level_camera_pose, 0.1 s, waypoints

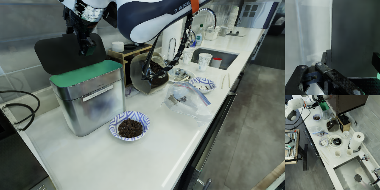R -238 117 508, -55 65 52, 48 76 -43, 79. Camera 412, 0 55 83, 100 0 0
R440529377445565552548576457079

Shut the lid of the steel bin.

R442532375445565553547576456080
